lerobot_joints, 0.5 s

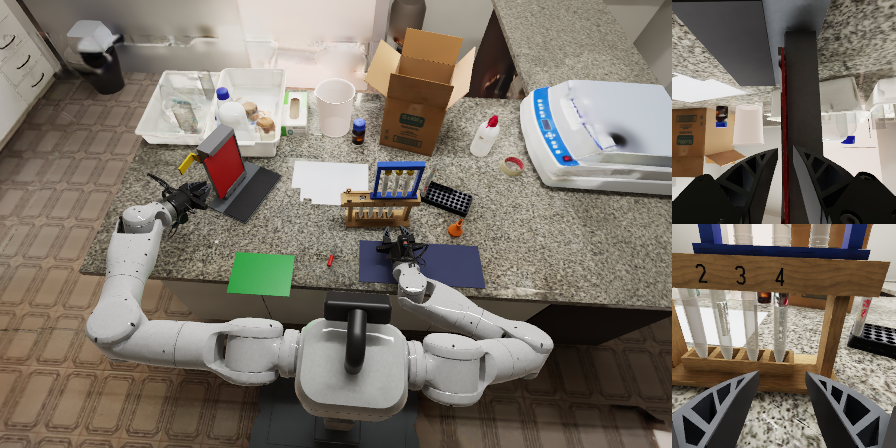R joints -62 -32 25 -124 58 3 -53, 485 -133 47, 96 15 -22, 16 -99 3, 39. L joints -113 -1 125 -76 98 -5 36, 532 499 162, 87 -35 -34, 38 93 1, 23. Camera -166 30 1079, 54 3 -84, 8 -100 1
{"right_j1.pos": -62.3, "right_j2.pos": -31.5, "right_j3.pos": 25.5, "right_j4.pos": -124.1, "right_j5.pos": 57.7, "right_j6.pos": 2.8, "right_j7.pos": -52.9, "right_grip.pos": 44, "left_j1.pos": -113.1, "left_j2.pos": -1.2, "left_j3.pos": 124.6, "left_j4.pos": -76.2, "left_j5.pos": 97.9, "left_j6.pos": -4.6, "left_j7.pos": 36.4, "left_grip.pos": 26}

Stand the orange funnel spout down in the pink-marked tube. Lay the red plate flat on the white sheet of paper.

{"right_j1.pos": -65.7, "right_j2.pos": -22.4, "right_j3.pos": 27.5, "right_j4.pos": -124.4, "right_j5.pos": 59.0, "right_j6.pos": -5.7, "right_j7.pos": -52.0, "right_grip.pos": 44, "left_j1.pos": -113.1, "left_j2.pos": -1.2, "left_j3.pos": 124.6, "left_j4.pos": -76.2, "left_j5.pos": 97.9, "left_j6.pos": -4.6, "left_j7.pos": 36.4, "left_grip.pos": 27}
